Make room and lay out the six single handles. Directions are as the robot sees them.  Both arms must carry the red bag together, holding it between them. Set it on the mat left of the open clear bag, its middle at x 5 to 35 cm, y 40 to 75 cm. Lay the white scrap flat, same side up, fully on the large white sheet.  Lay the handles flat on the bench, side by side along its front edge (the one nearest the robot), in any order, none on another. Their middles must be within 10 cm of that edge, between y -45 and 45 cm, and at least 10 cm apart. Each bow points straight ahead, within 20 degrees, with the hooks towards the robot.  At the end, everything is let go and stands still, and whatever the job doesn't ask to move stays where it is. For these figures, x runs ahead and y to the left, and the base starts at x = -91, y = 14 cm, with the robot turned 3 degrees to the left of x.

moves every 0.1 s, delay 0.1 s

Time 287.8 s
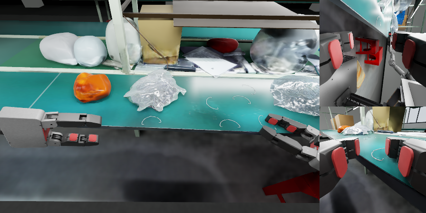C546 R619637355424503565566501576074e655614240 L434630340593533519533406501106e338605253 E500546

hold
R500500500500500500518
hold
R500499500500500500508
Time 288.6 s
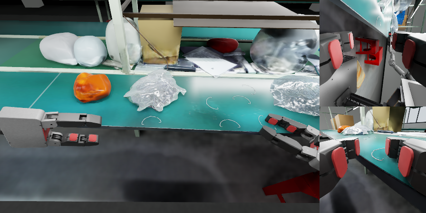C546 R619637355424503565566501576062e655614240 L434630340593533519533406501106e338605253 E500546

R500499500500500500507
hold
hold
R500500500500500500515
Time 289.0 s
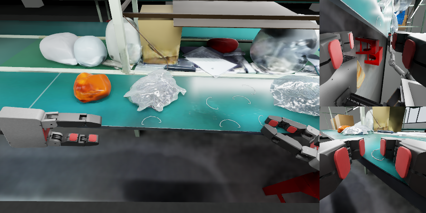C546 R619637355424503565566501576076e655614240 L434630340593533519533406501106e338605253 E500546

hold
R500499500500500500507
R500499500500500500505
hold
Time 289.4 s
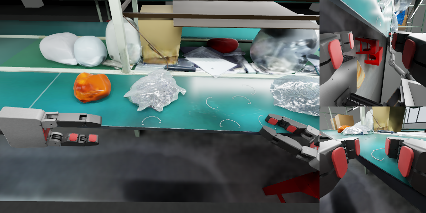C546 R619637355424503565566501576048e655614240 L434630340593533519533406501106e338605253 E500546

R500500500500500500514
hold
R500500500500500500514
hold
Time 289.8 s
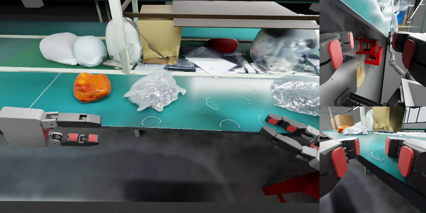C546 R619637355424503565566501576072e655614240 L434630340593533519533406501106e338605253 E500546

hold
R500499500500500500514
hold
R500500500500500500514
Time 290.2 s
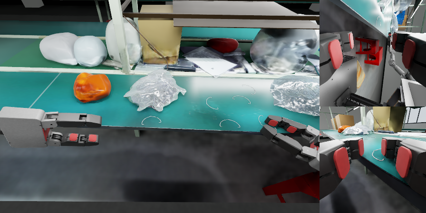C546 R619637354424503565565501576075e655614240 L434630340593533519533406501106e338605253 E500546

hold
hold
R500499500500500500515
hold
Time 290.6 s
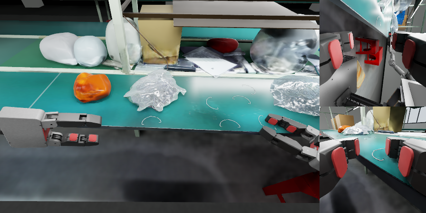C546 R619637354424503565565501576056e655614240 L434630340593533519533406501106e338605253 E500546

R500499500500500500513
hold
hold
R500500500500500500515
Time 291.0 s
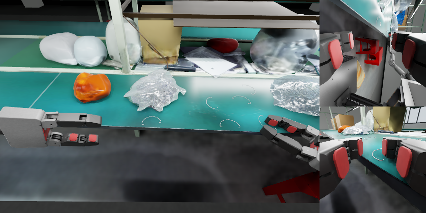C546 R619637354424503565565501576076e655614240 L434630340593533519533406501106e338605253 E500546

hold
R500499500500500500516
hold
hold
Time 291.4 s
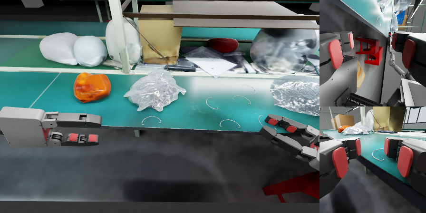C546 R619637354424503565565501576062e655614240 L434630340593533519533406501106e338605253 E500546

R500500500500500500513
hold
R500499500500500500515
hold
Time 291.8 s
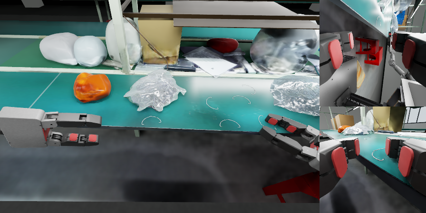C546 R619637354424503565565501576071e655614240 L434630340593533519533406501106e338605253 E500546

hold
R500500500500500500515
hold
R500499500500500500516
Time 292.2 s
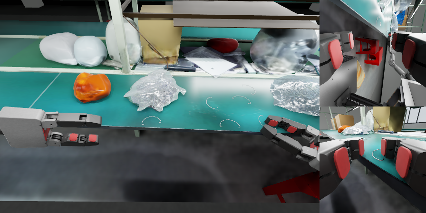C546 R619637354424503565565501576076e655614240 L434630340593533519533406501106e338605253 E500546

hold
hold
R500500500500500500515
R500500500500500500484
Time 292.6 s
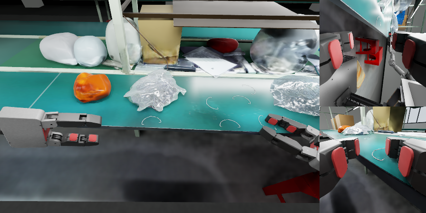C546 R619637354424503565565501576051e655614240 L434630340593533519533406501106e338605253 E500546

R500499500500500500484
R500500500500500500484
R500501500500500500484
R500501500500500500487
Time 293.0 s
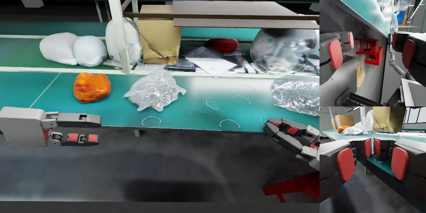C546 R619637354424503565565501576029e655614240 L434630340593533519533406501106e338605253 E500546

R500500500500500500485
R500500500500500500496
hold
hold
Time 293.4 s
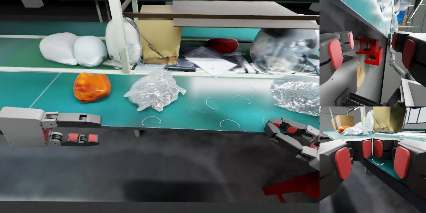C546 R619637354424503565565501576002e655614240 L434630340593533519533406501106e338605253 E500546

hold
hold
hold
hold
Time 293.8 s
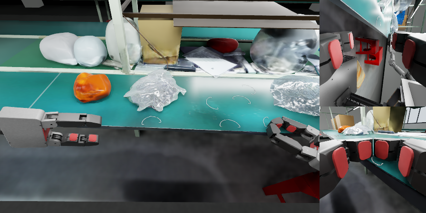C546 R619637354424503565565501576002e655614240 L434630340593533519533406501106e338605253 E500546

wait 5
R500500500
R500501500
R500502500
R500503500
R500502500
hold
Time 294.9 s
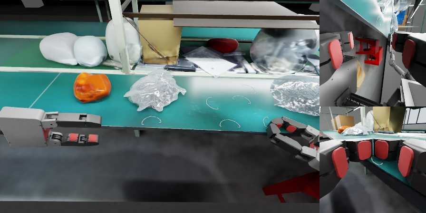C546 R619637354424502565565501576002e655614241 L434630340593533519533406501106e338605253 E500546

R500498500
R500495500
R501493503
R503491507
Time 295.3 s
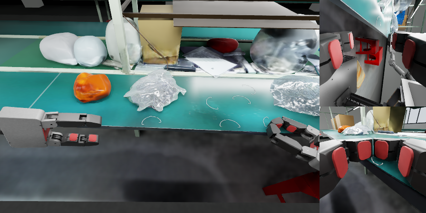C546 R619637354424503565565502576002e655614241 L434630340593533519533406501106e338605253 E500546

R504491511
R504491513
R502495508
R501498502
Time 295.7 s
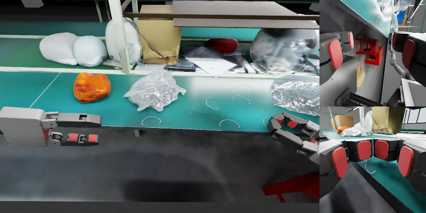C546 R620633359424503565565500576002e656612244 L434630340593533519533406501106e338605253 E500546

hold
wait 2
R502493501500499498540
R504486501499499495540
R512486503498498482540
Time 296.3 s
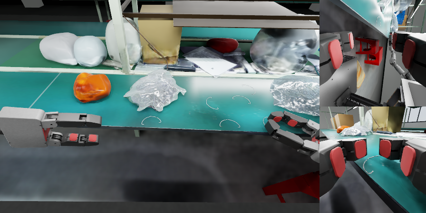C546 R621631359424506564564500577049e658609244 L434630340593533519533406501106e338605253 E500546

R519488505498496471540
R522490505498495467540
R521492505498495468531
R516493504498495468534
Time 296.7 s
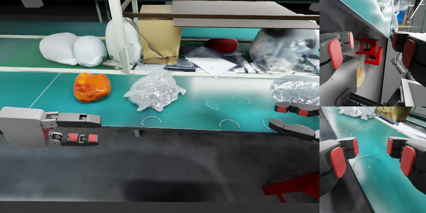C546 R629627361430541558554476581100e666598245 L434630340593533519533406501106e338605253 E500546

R513494503498495467510
R511495503498495467500
R511495503498496467500
R511495503498496468500
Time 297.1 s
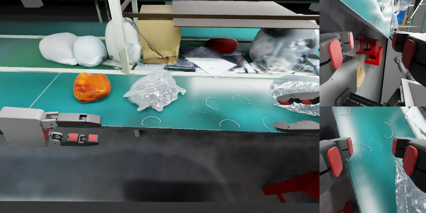C546 R633626362453572552531459586106e669586253 L434630340593533519533406501106e338605253 E500546

R511495503498495468500
R510496503498495467500
R507498503498495467500
R507503503498496476500e480498539
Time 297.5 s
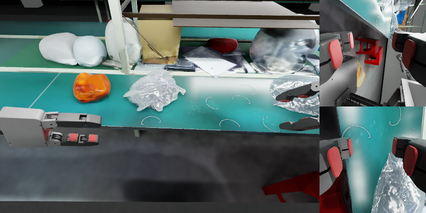C546 R636626362488588546503454589106e667579267 L434630340593533519533406501106e338605253 E500546

R508507503499498484500e482508527
R504509502500499492500
R500508501
R500504500
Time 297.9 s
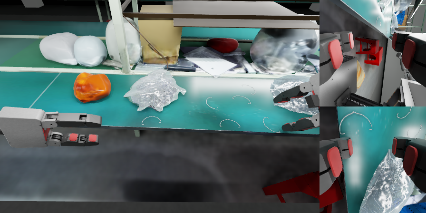C546 R638629363500589545494455589106e662580275 L434630340593533519533406501106e338605253 E500546

Re496504504
Re496504504
hold
hold
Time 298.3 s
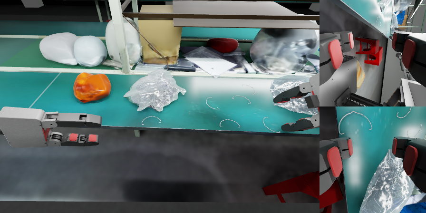C546 R638629363500589546495454589106e661582275 L434630340593533519533406501106e338605253 E500546

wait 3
R500501498
R500502497
hold
R500501499e493507506
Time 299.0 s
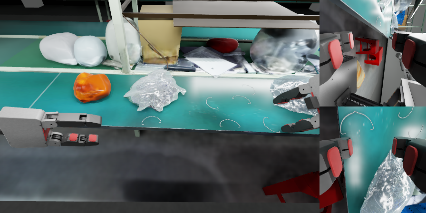C546 R638630363500589545494455589106e661583275 L434630340593533519533406501106e338605253 E500546

R500501498e492509506
R499502498
R500502500
R500502500
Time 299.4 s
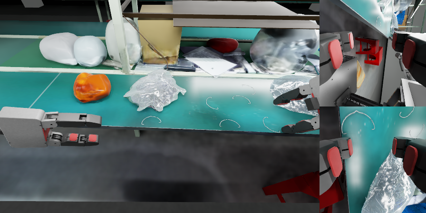C546 R638630362500589545495455589106e660585276 L434630340593533519533406501106e338605253 E500546

R500502500
R500500500
R500500500
hold
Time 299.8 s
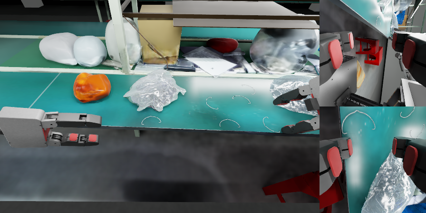C546 R638631362500589546494454589106e660585276 L434630340593533519533406501106e338605253 E500546

R500499500
R500498499
hold
R500500500
R500502500
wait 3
R500499500
R500498499
hold
R500500500
R500502500
R500502500
R500500500
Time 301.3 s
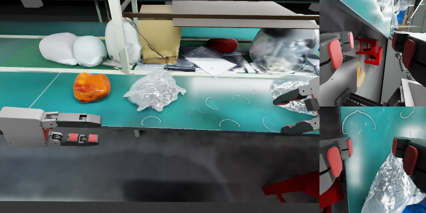C546 R638630362500589546494454588106e660585275 L434630340593533519533406501106e338605253 E500546

R500500500
R500500499
R500498499
R500498499
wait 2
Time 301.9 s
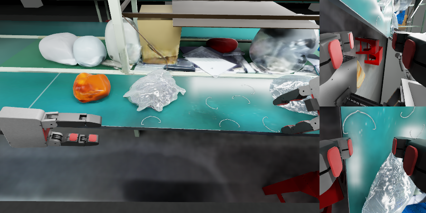C546 R638630362500589546494454589106e660585275 L434630340593533519533406501106e338605253 E500546

hold
R499499500
R498501501
R495503501
R492503502
R490500501500504500500e486506514
R487497500500508501500e482505520
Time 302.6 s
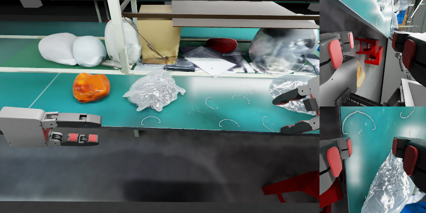C546 R637630362503589546495454589106e657586278 L434630340593533518533406501106e338605253 E500546

R485497499500511502500
R488497499500511500500
R488500499500511500500
R488501499500511500500
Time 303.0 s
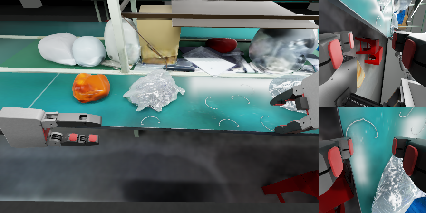C546 R631631362508589545510455589106e651587285 L434630340593533519533406501106e338605253 E500546

R489500500500511500500
R489500500500511500500
R489500500500512500500
R488501500500512500500
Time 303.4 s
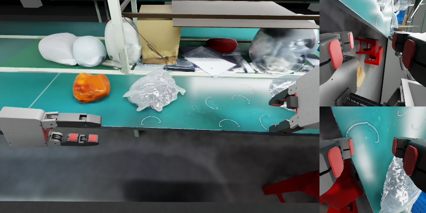C546 R627631361516589543525455586106e643586292 L434630340593533519533406501106e338605253 E500546

R488501501500512500500
R489500502500512500500e468505517
R492500502500507501500e473509512
R493500502500506501500
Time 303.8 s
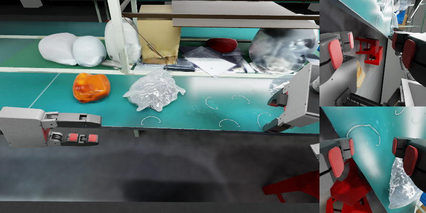C546 R623631362522589540536455582106e633587298 L434630340593533519533406501106e338605253 E500546

R493500502500509500500
R493499502501508500500e474504509
R494498503501507500500e473506508
R493500503500507500500
